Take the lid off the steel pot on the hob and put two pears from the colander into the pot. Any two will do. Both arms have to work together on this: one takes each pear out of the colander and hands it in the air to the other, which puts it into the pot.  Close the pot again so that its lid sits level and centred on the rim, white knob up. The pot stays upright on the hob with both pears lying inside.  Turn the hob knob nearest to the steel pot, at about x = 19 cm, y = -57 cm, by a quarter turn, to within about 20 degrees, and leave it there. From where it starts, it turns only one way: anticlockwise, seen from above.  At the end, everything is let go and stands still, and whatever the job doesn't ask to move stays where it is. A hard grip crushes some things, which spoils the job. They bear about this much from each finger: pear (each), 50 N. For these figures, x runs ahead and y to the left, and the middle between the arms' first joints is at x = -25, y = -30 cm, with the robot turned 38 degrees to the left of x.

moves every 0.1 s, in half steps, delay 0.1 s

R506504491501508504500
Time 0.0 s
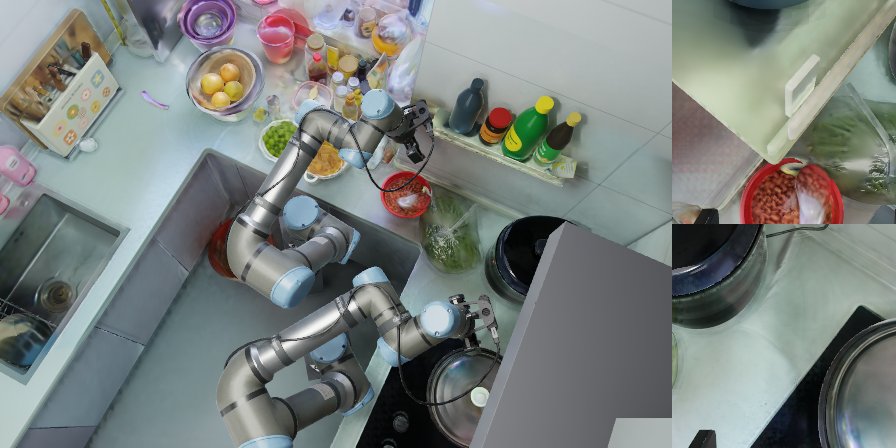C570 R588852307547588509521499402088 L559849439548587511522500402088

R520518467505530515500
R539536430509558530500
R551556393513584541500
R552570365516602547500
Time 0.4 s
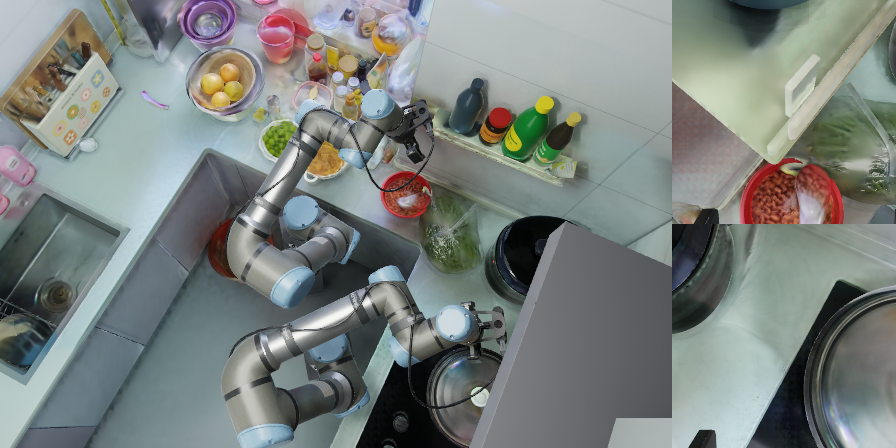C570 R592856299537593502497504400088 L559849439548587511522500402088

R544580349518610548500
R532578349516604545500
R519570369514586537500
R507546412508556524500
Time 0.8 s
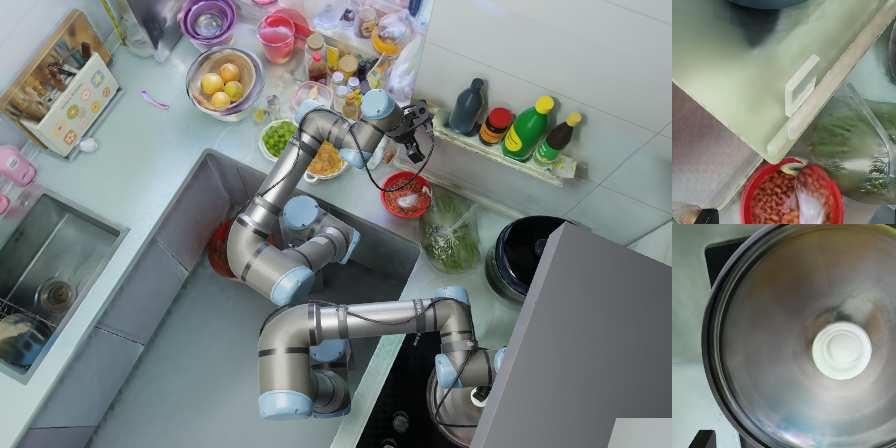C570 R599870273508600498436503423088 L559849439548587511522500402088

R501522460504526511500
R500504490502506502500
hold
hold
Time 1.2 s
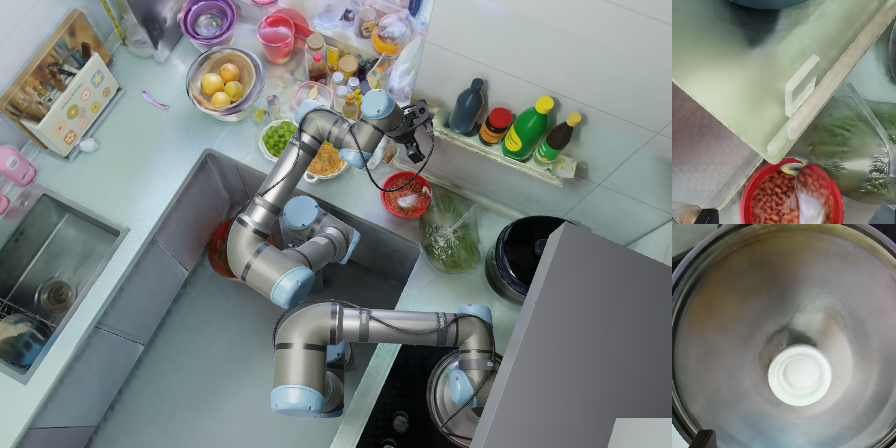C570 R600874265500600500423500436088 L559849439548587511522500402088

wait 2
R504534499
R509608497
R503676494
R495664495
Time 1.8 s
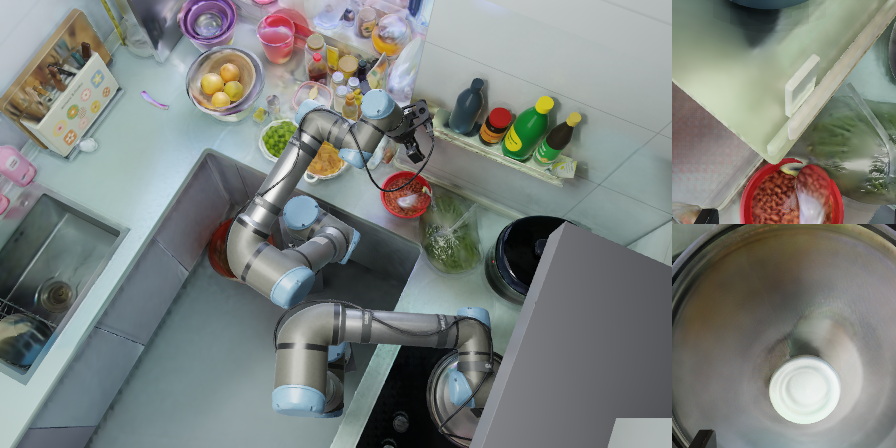C570 R601885265500600500423500436088 L559849439548587511522500402088

R492590497
R496524499
hold
hold
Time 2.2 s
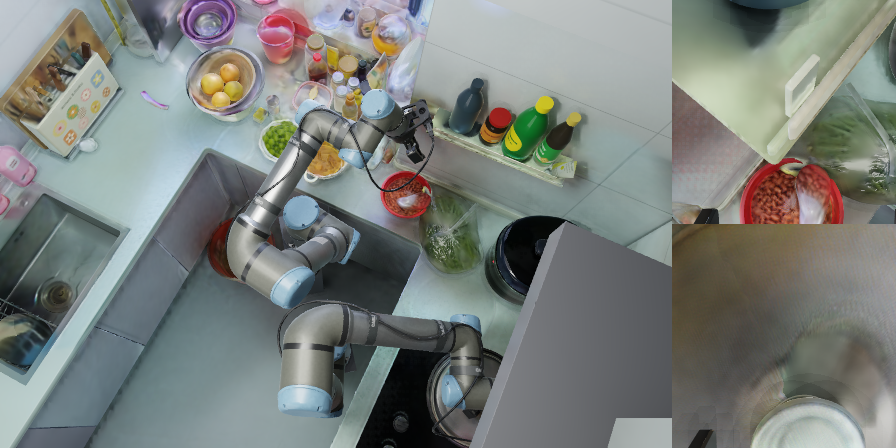C570 R600901264500600500423500436088 L559849439548587511522500402088

hold
R498500500500500500460
R500500500500500500460
R500500500500500500460
R500500500500500500460
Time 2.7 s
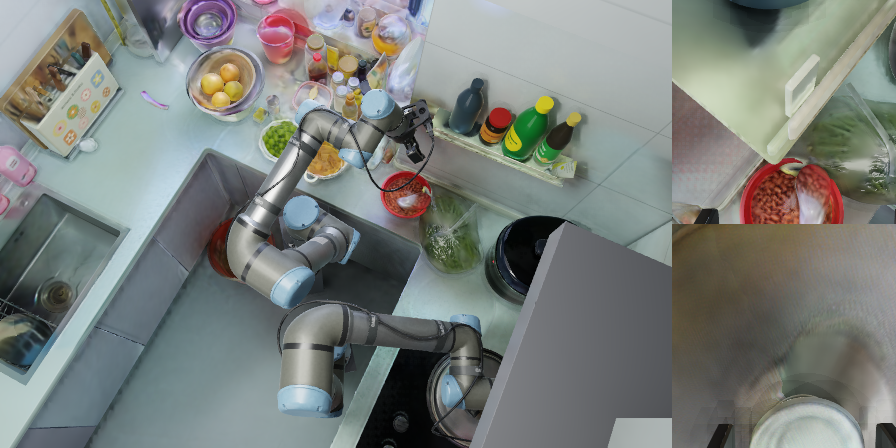C570 R600901264500600500423500436064 L559849439548587511522500402088

R500500500500500500460
R500500500500500500460
R500500500500500500460
R502476500500500500460
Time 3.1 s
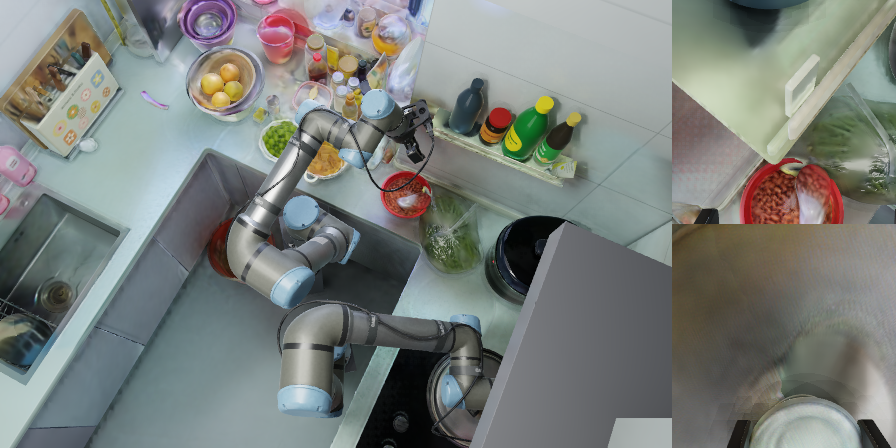C570 R600901264500600500423500436055 L559849439548587511522500402088

R502432500
R502410500
R502438500
R500480500
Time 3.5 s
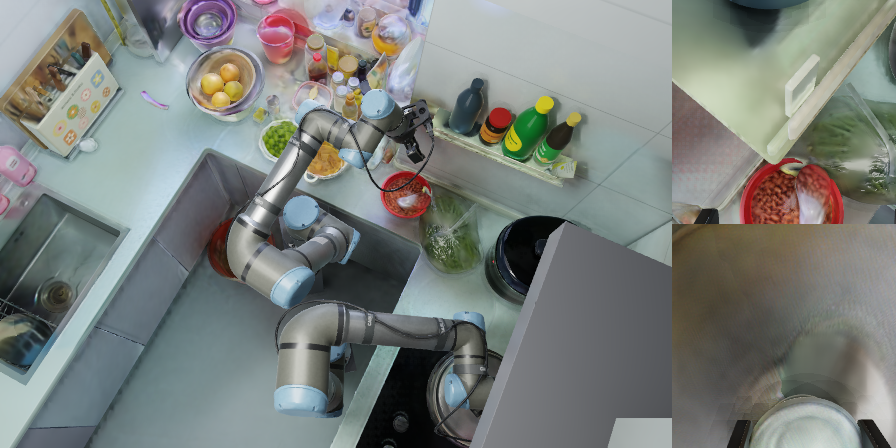C570 R600891264500600500423500436055 L559849439548587511522500402088

hold
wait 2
R502498514
R501498551
R498496603500500502490
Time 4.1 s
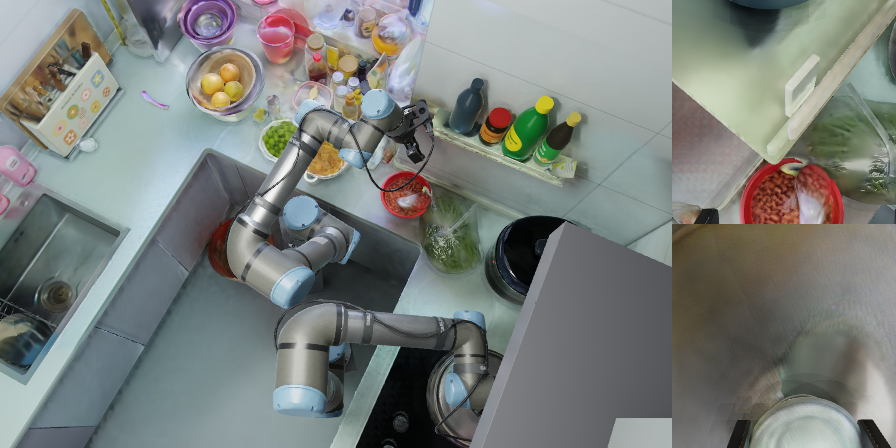C570 R600890266500600500423500436055 L559849439548587511522500402088

R490496651
R475496680497500504490
R456498695
R438500692495500503490
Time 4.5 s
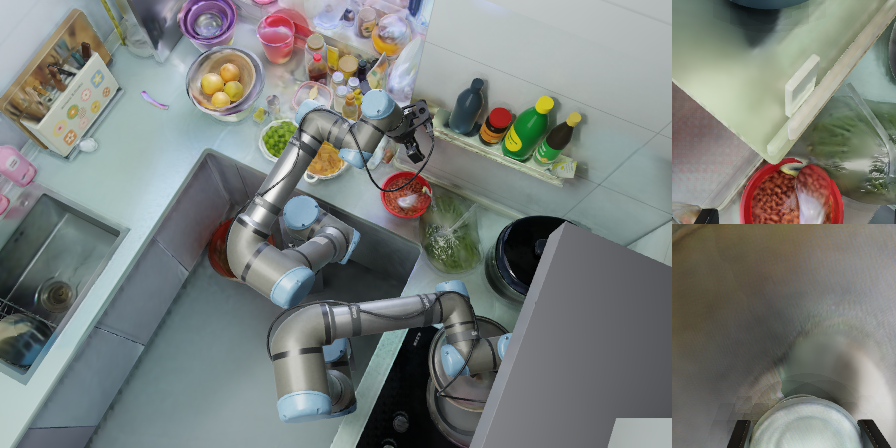C570 R597889293499600499423499436055 L559849439548587511522500402088

R422502681
R416502656495500503490
R419504626
R433504592
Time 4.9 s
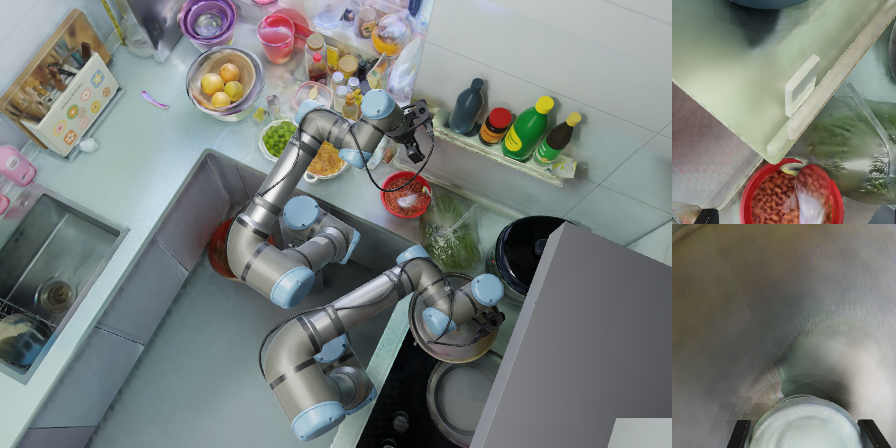C570 R584889324497600497423496436055 L559849439548587511522500402088

R456504555498500500490
R479502525
R495500505
hold
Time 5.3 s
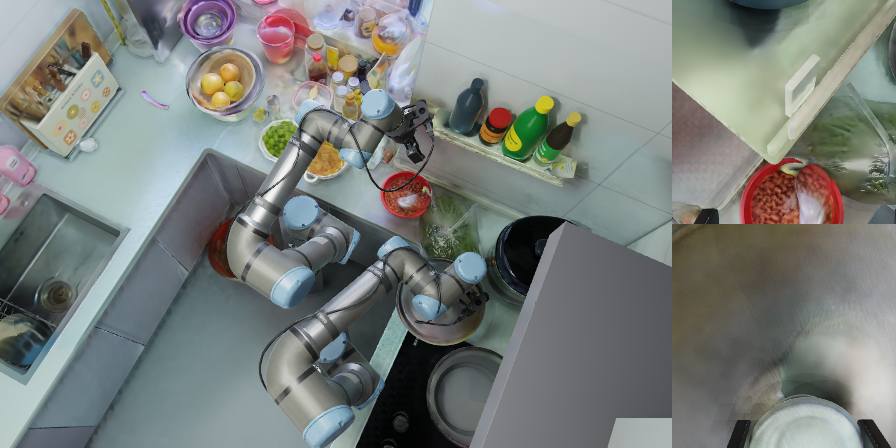C570 R576890334497600496423495436055 L559849439548587511522500402088

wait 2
R504512503
R510548510
R520598516
R521640518
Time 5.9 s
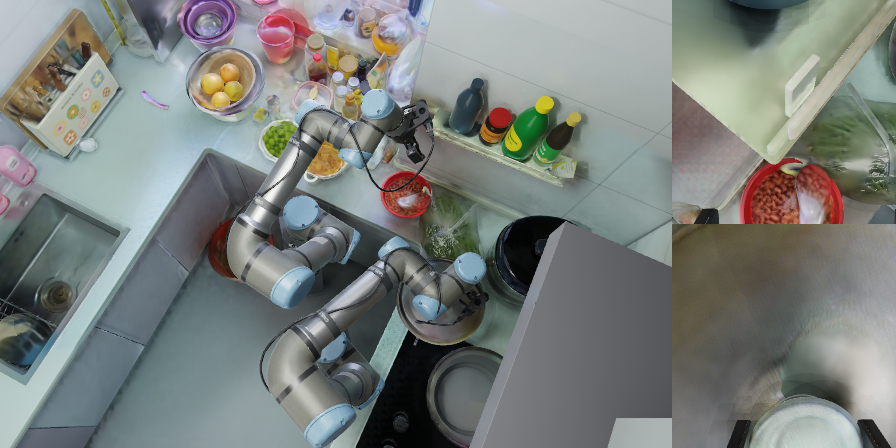C570 R578894335497600496423495436055 L559849439548587511522500402088

R516666513
R504674503
R489668492
R481646482
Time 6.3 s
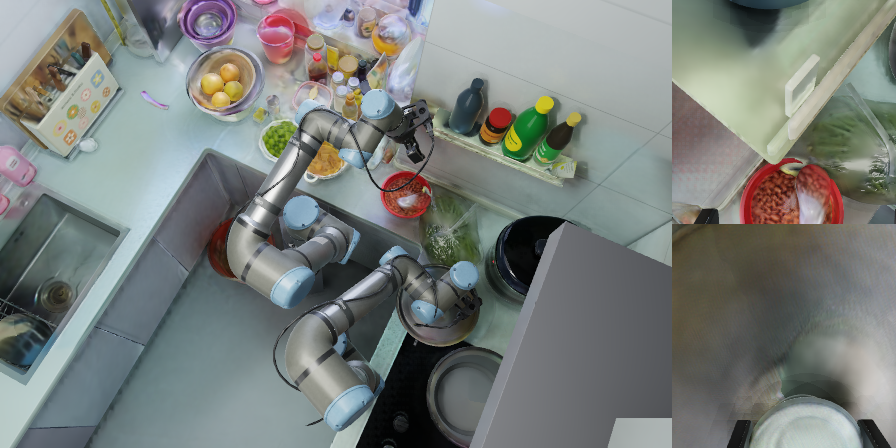C570 R580924337497600496423495436055 L559849439548587511522500402088

R477614480
R482572485
R491532492
R498508498
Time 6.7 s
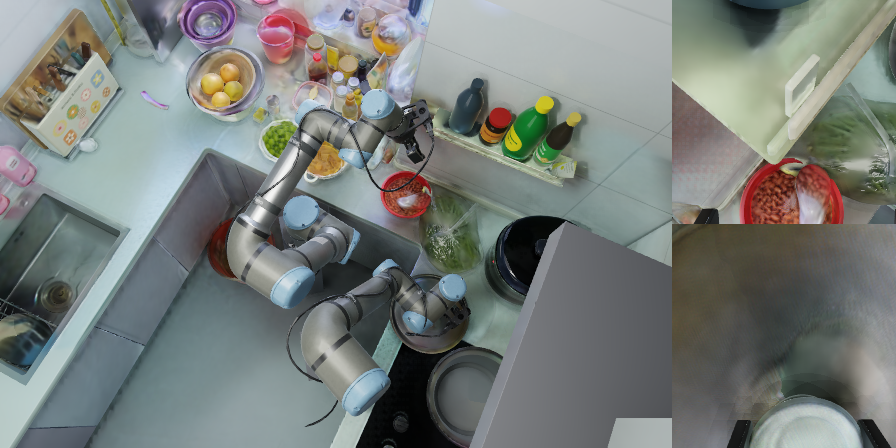C570 R577942334497600496423495436055 L559849439548587511522500402088

hold
hold
hold
R500500500500502500533
R500500500500502500533
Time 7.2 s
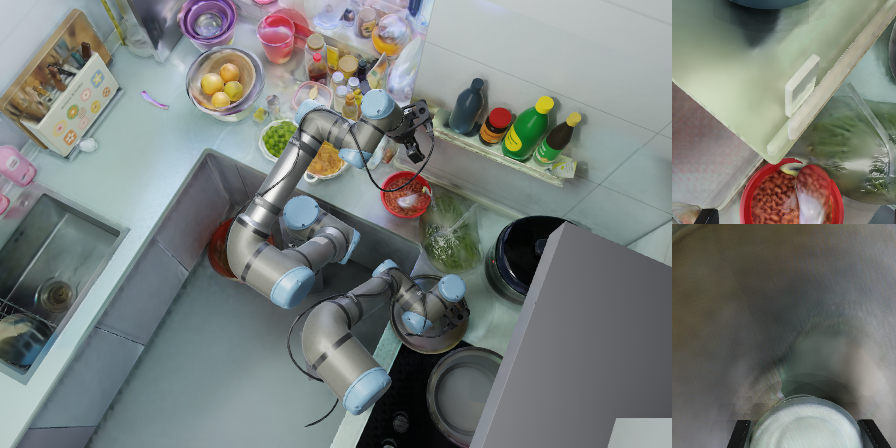C570 R576943334497600496423495436055 L559849439548587511522500402088

R500490500500502500533
R500478500500500500526
R500480502500500500513
R502490502
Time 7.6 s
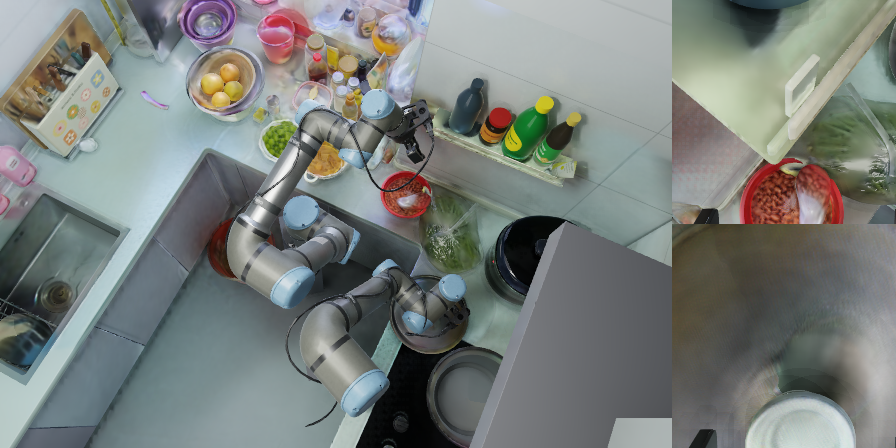C570 R576941334497600496423495436088 L559849439548587511522500402088

hold
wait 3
L479508517497492508500
L426528552492474525500
L356546583484454548500
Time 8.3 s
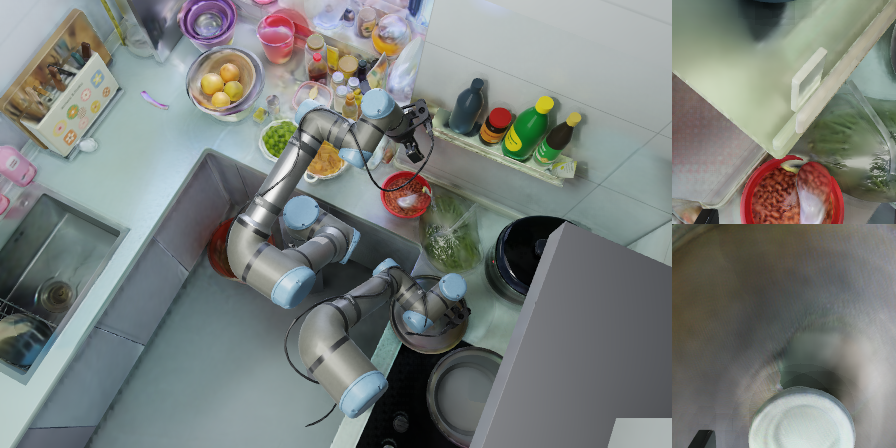C570 R576940334497600496423495436088 L556850440545589511525499403088

L305550584475444561500
L303536557472448558500
L355518528479462541500
L432506508491482519500
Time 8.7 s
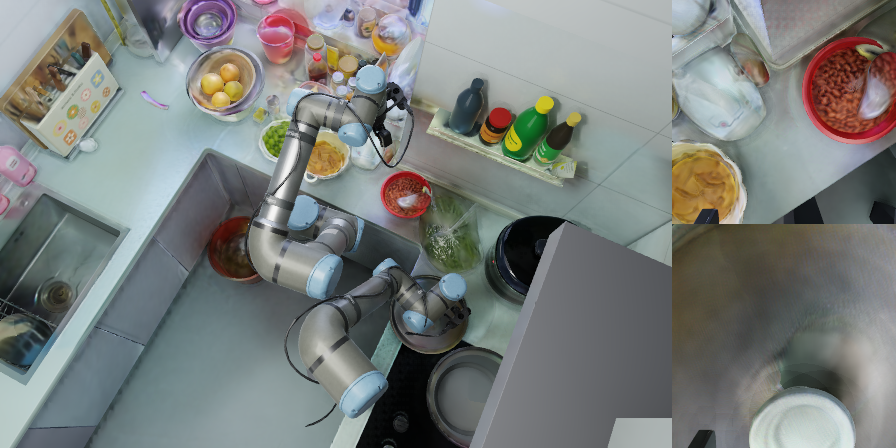C570 R576940334497600496423495436088 L525858453510599506554500416088

L484500501497496506500
hold
hold
hold
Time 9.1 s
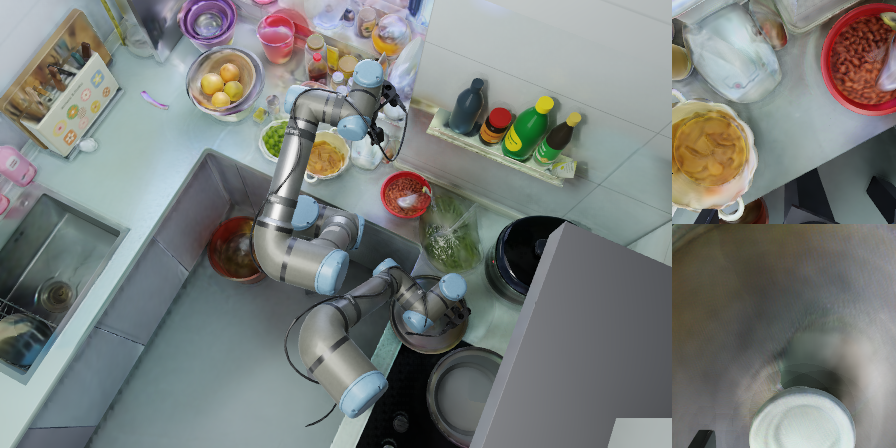C570 R576940334497600496423495436088 L520858453504600503558500418088

hold
L498500514500498500500
L493496550500494500500
L482494606500488500500
L462496662500482502500
L432504707500476502500
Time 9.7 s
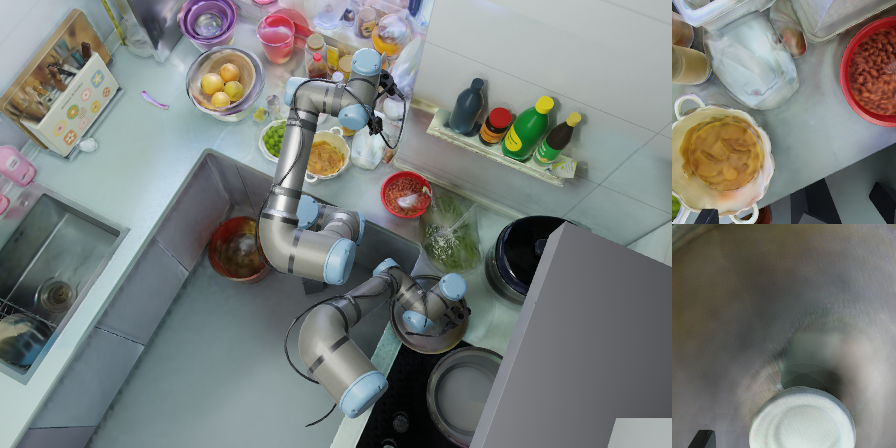C570 R576940334497600496423495436088 L517857465504600503562500421088

L393516741500472502500
L347532760498470502500
L387528669498480502500
L358542666498480502500
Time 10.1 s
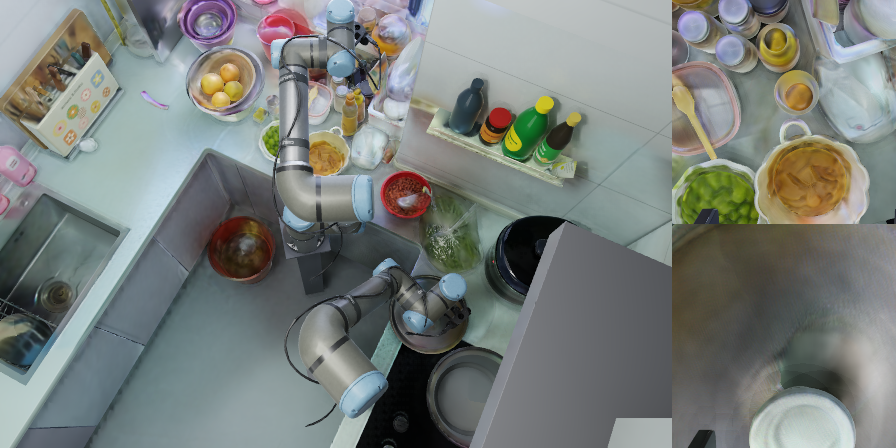C570 R576940334497600496423495436088 L497860507502600503574501433088

L311560674500476502500
L329554655498478502500
L314566626498478502500
L278584620498478500500
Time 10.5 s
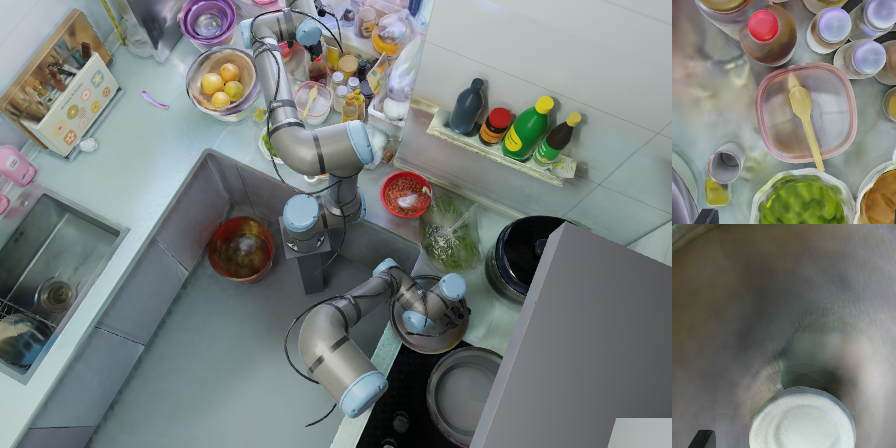C570 R576940334497600496423495436088 L469869535501600502582501443088

L299576603498480500500
L309578570498482500500
L300584555498482502500
L249610554498478502500
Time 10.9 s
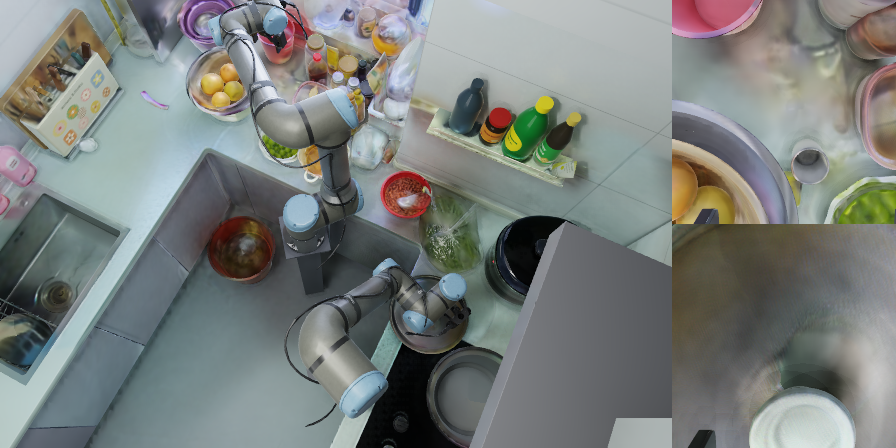C570 R576940334497600496423495436088 L433883552500600501589500454088

L308588528498484500500
L381558510500490500500
L447526503
L488508500
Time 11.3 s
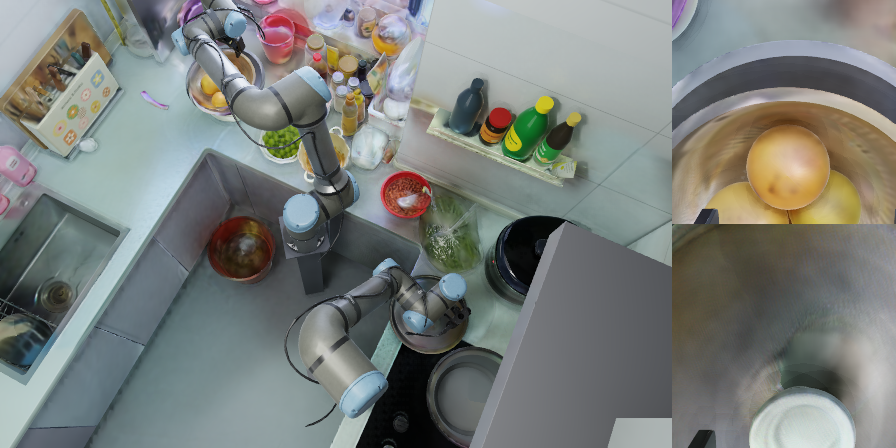C570 R576940334497600496423495436088 L400898557500600501593501463088

hold
hold
hold
hold
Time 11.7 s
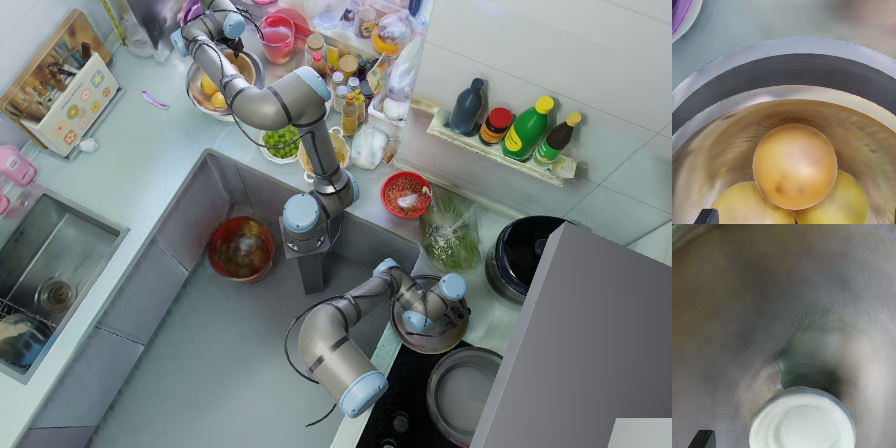C570 R576940334497600496423495436088 L400898557500600501593501463088

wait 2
L498514502502500498500
L493554505509498493500
L491602507520498487500
L492632501529500483500
L497634491533500483500
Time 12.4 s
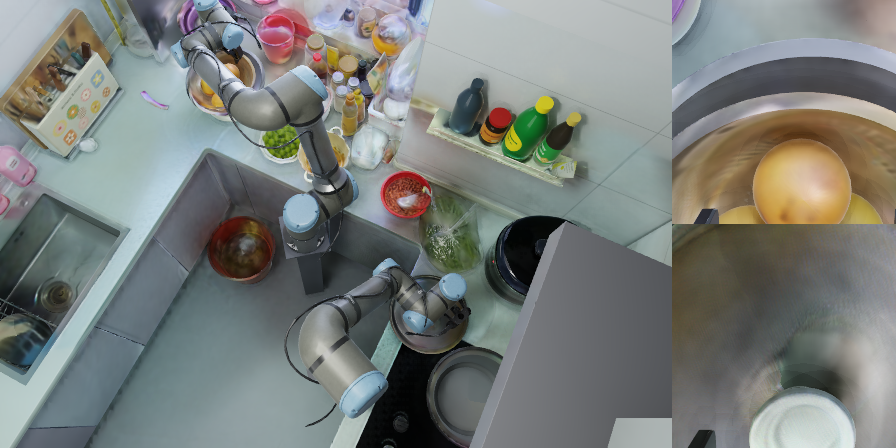C570 R576940334497600496423495436088 L398910558504600509593499464088

L502612486529500487500
L504574489520500491500
L503532494509502495500
L500506500
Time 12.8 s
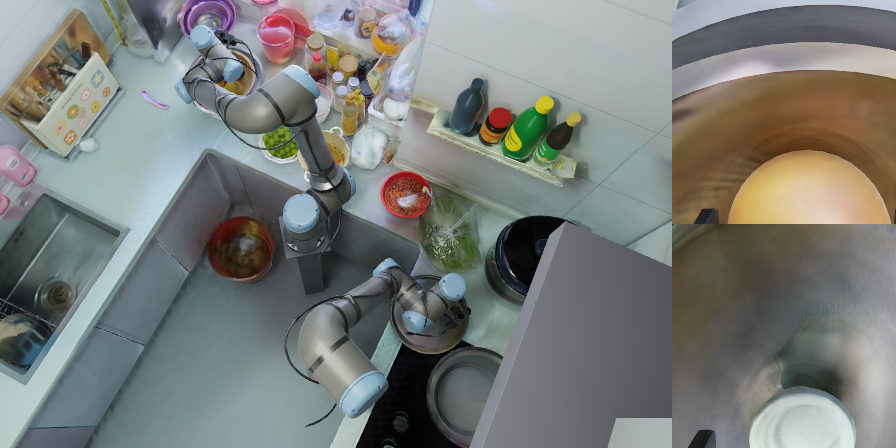C570 R576940334497600496423495436088 L398928556512596524593498463088

hold
hold
hold
L500498500500500500460
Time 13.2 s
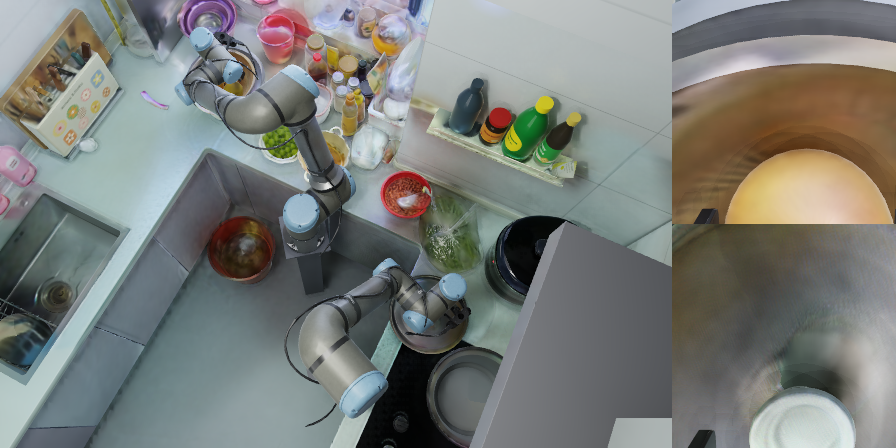C570 R576940334497600496423495436088 L398929556512596525593498463088

L500498500500500500460
L500500500500500500460
L500500500500500500460
L500500500500500500460
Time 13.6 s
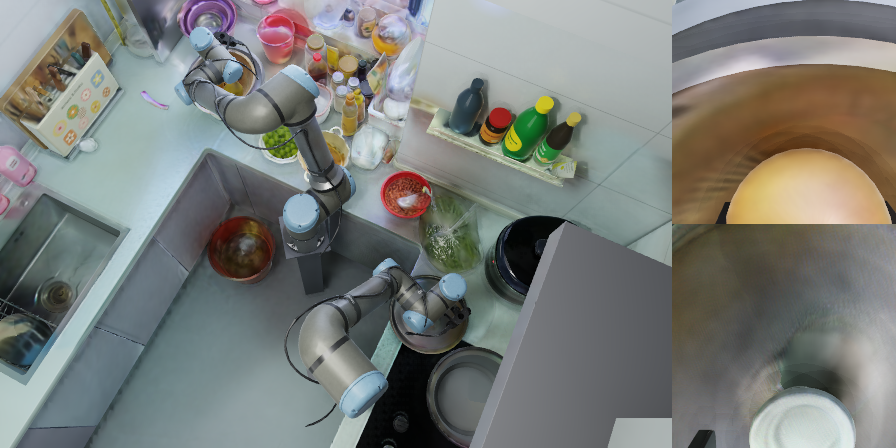C570 R576940334497600496423495436088 L398929556512596525593498463069

L500500500500500500460
L497474493500500500460
L490412478
L484336455
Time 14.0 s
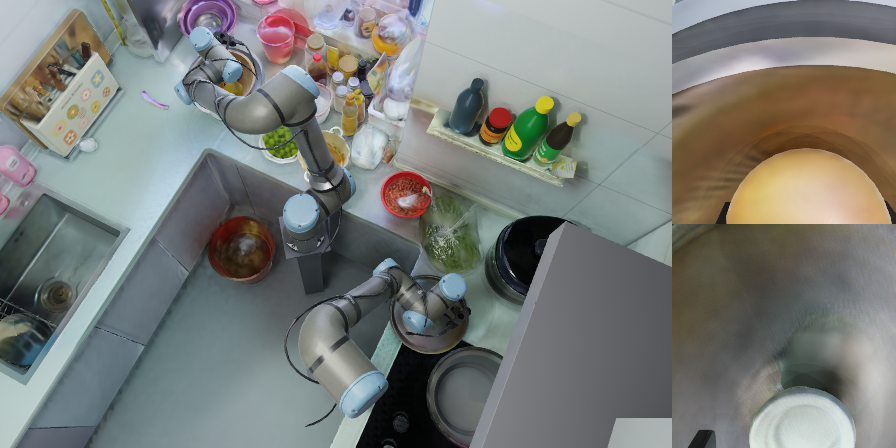C570 R576940334497600496423495436088 L398926555513596524593497463068

L489288433
L501294425
L508352441
L505428470
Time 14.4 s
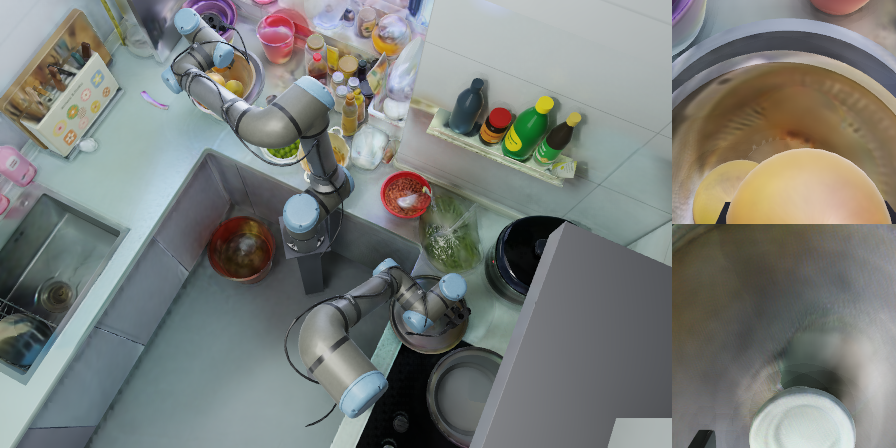C570 R576940334497600496423495436088 L397893544513596525593497463068

L503480492
hold
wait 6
L514504498
L554512495495502491490
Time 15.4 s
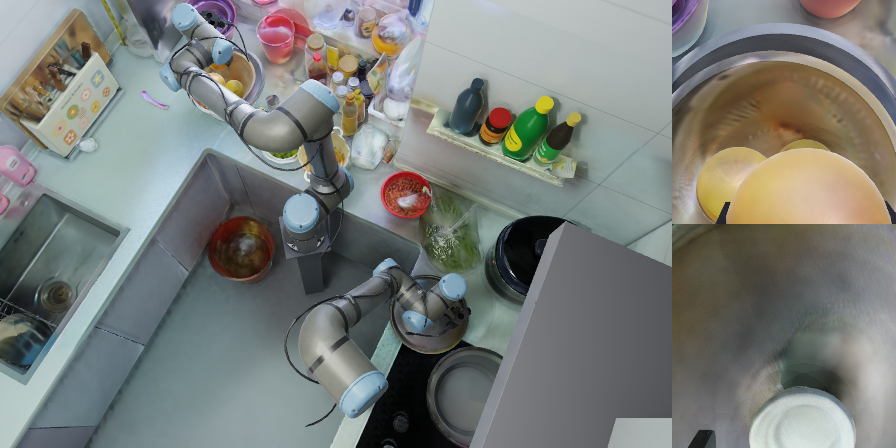C570 R576940334497600496423495436088 L398887541512596525593498463068

L612526487489506480490
L673538475481510468490
L725544456474512461490
L766542428465514455490
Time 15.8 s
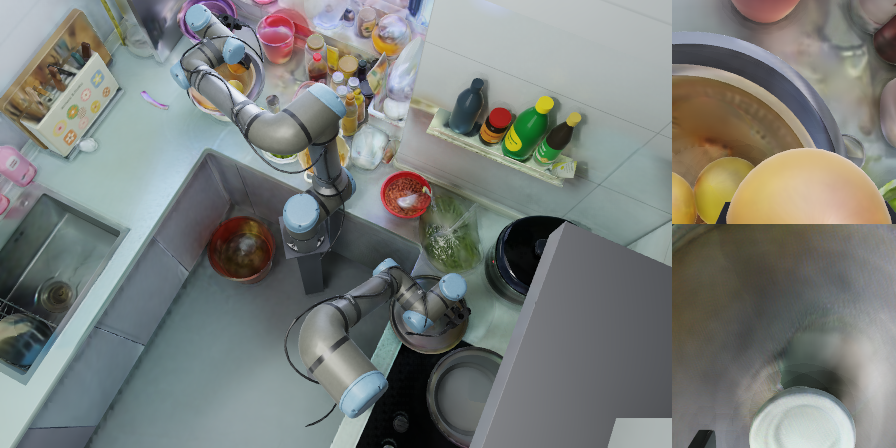C570 R576940334497600496423495436088 L420892538526595517590482460068

L792536394458516452490
L692520422469510468490
L696512400465510470490
L721504362453510467490
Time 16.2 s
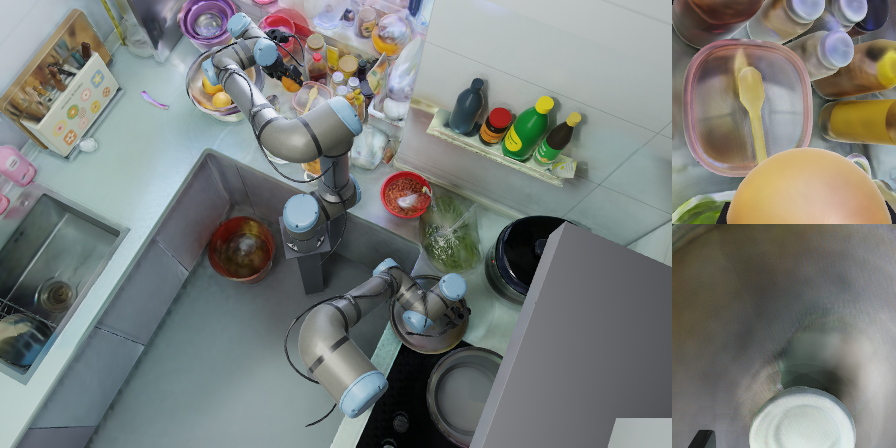C570 R576940334497600496423495436088 L464897523550587494578452460068

L696504376460510471490
L679492356456510474490
L687480323446512474490
L663482342451510477490
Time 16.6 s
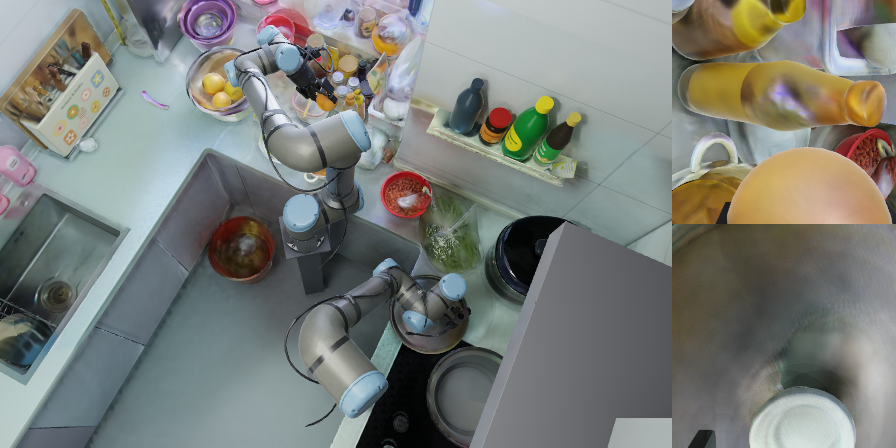C570 R576940334497600496423495436088 L499896499563571468565430472068

L640472337450508483490
L636462310442510486490
L619466330447510489490
L590462341448510493490
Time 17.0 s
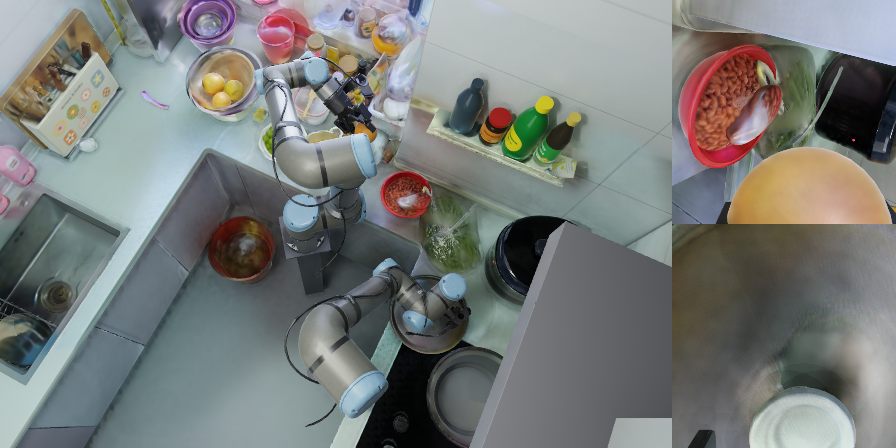C570 R576940334497600496423495436088 L528890465567547442555417496068

L583452328444510496490
L596434275427514500490
L569438303434514505490
L545446333444514509490
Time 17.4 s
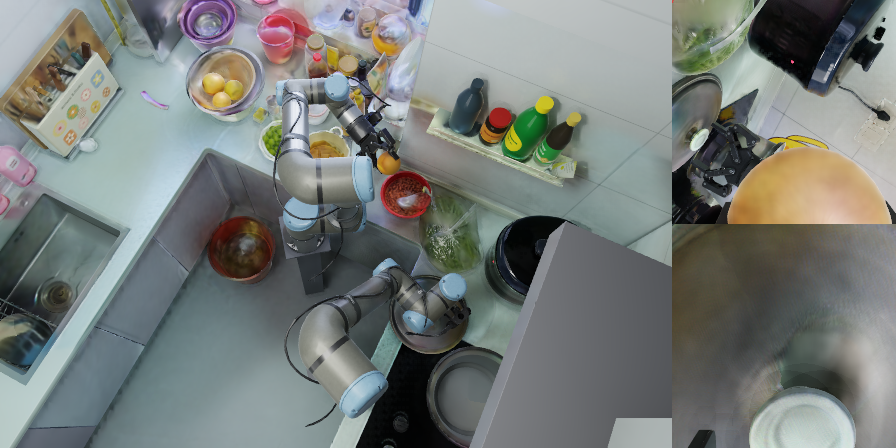C570 R576940334497600496423495436088 L544881432563521425554419523068

L529456367454512510490
L517466403466508508490
L508480443479504506490
L502490474489502502490
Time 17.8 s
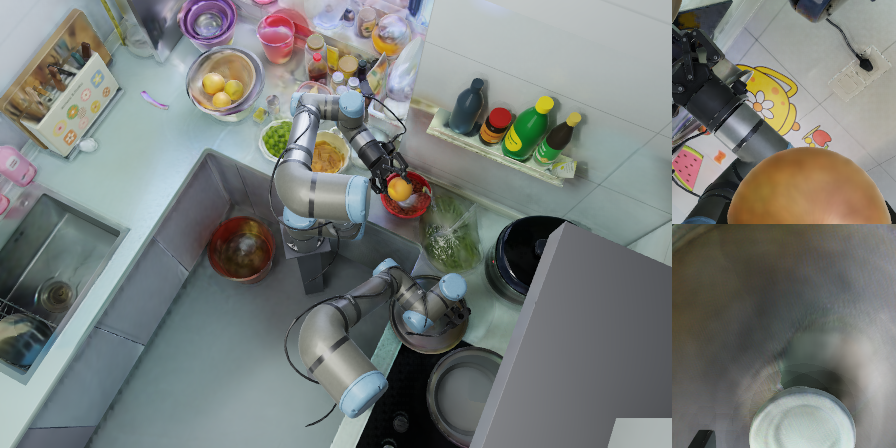C570 R576940334497600496423495436088 L549873410557502418561431540068

L499498492
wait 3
R499496508502500502500
R495482532507504507500
R490462569514510515500
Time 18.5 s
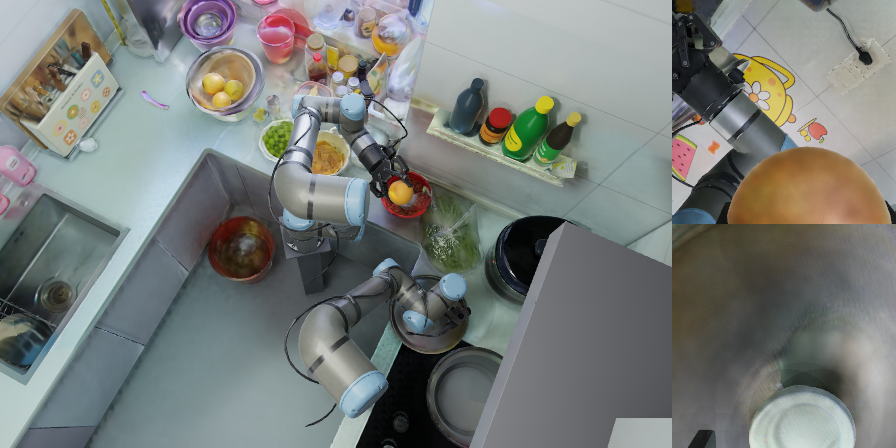C570 R576940335496600497423495437088 L549872407557500418561433542068

R484438605521518522500
R477414632525522529500
R468390649530524536500
R460366660531526542500
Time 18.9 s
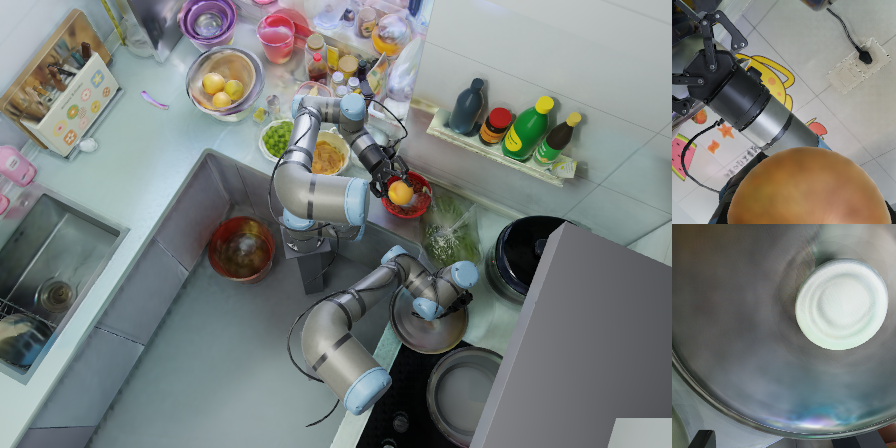C570 R573928354482598511417491445088 L549872407557500417561433542068

R454346662530526548500
R451330656526526549500
R451322644524524551500
R452322628520520548500
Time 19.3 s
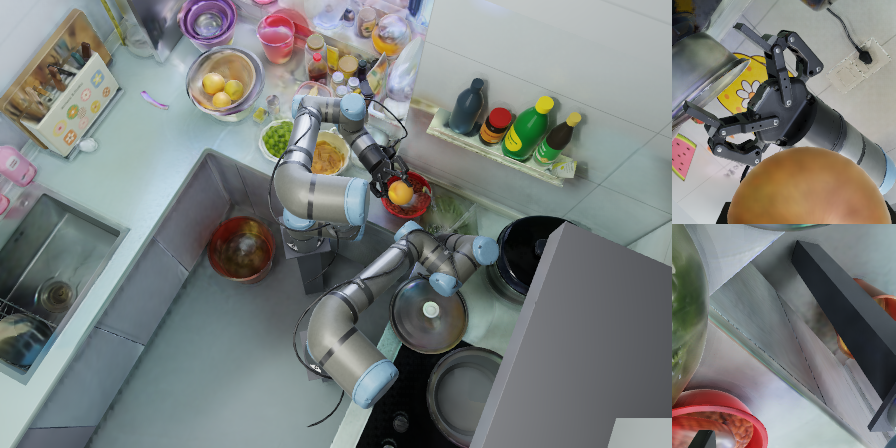C570 R565900383458585533414475456088 L549872407557500417561433542068

R455332608518518546500
R461354585514514539500
R471386560509510532500
R483428538505504519500
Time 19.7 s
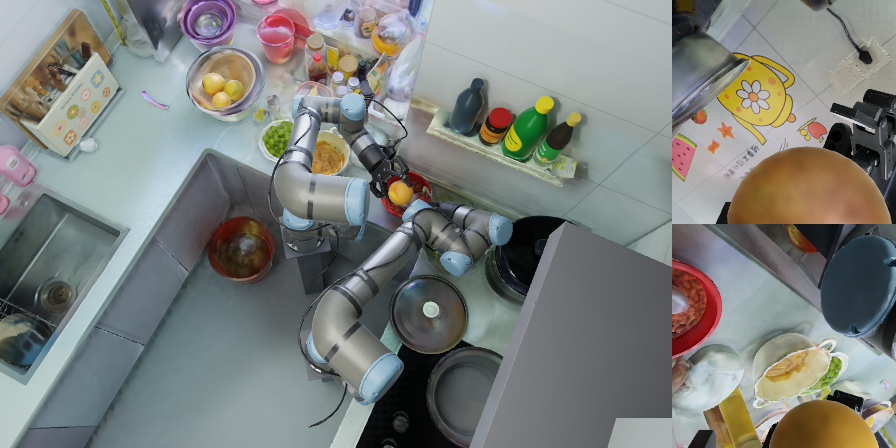C570 R557870401441566547419456461088 L549872407557500417561433542068

R493468517503502509500
R497492506
hold
hold
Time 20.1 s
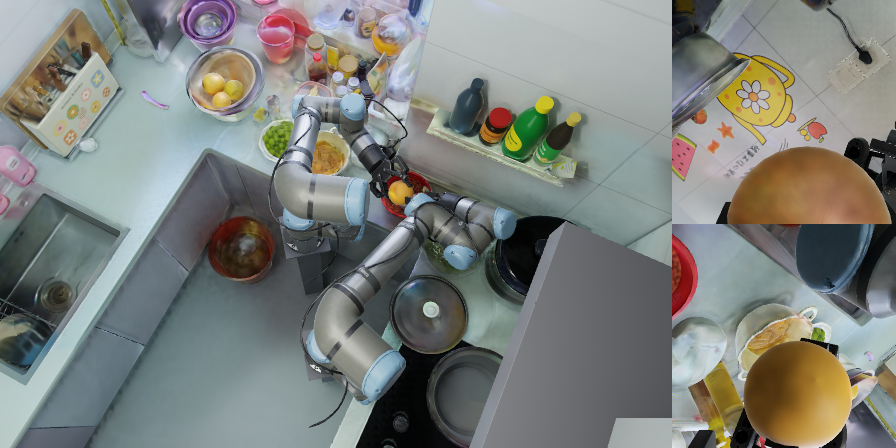C570 R556864405438562549421452462088 L549872407557500418561433542068

hold
R493508505
R478526521
R459548538
R445560545
